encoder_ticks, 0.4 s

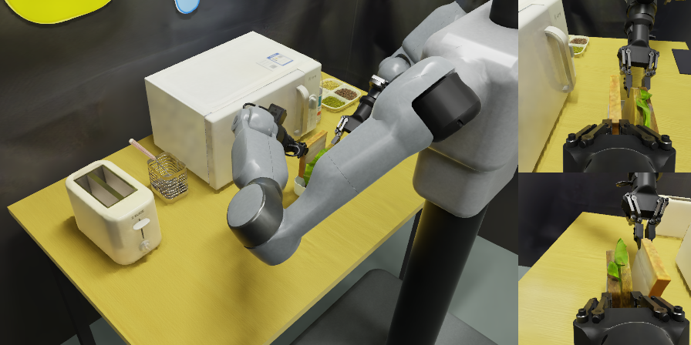R joints 21 38 -106 90 49 33 -27, 371 -53 99, -4 87 -49, 98 12 14, 29. L joints 28 -40 25 -100 -24 23 47, 408 30 135, 8 -76 -64, -99 -12 2, 12. Camera -313 924 1018, 54 -54 -64, -70 -71 0
2290,2476,837,3075,2609,2419,1743,29,2364,1589,2328,915,1779,2312,2586,12

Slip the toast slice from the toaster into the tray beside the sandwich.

2290,2476,837,3075,2609,2419,1743,0,2370,1584,2333,927,1784,2300,2583,0
